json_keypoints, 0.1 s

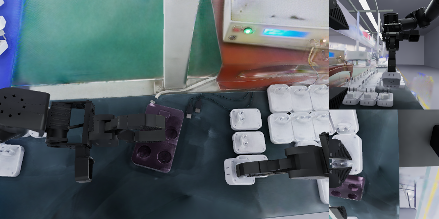R 230 -180 133, 1 60 -80, 1 80 60, 14. L 320 -15 177, 1 -100 0, -1 0 -100, 102. Camera 168 3 757, 32 -1 -95, -3 -100 0
{"right": {"points": [229.0, -252.0, 228.5, 229.9, -193.7, 122.3, 230.3, -166.4, 142.7]}, "left": {"points": [319.6, 105.3, 177.1, 319.9, -14.6, 115.8, 320.6, -14.7, 238.3]}}

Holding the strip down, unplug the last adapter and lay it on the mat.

{"right": {"points": [220.0, -249.5, 230.2, 221.0, -194.7, 122.9, 221.2, -177.7, 133.5]}, "left": {"points": [319.6, 105.3, 177.3, 319.9, -14.6, 116.3, 320.6, -14.7, 238.0]}}
